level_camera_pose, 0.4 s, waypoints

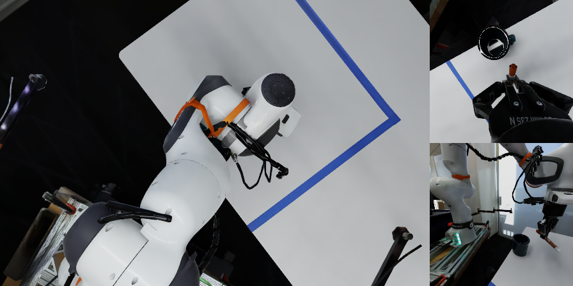R 97 1383 198, -10 99 -2, -18 0 98, 17. Camera 1533, 1 100 10, 100 -1 0
R524846299490599498482500598017

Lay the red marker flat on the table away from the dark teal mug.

R544866314522598503486500599000
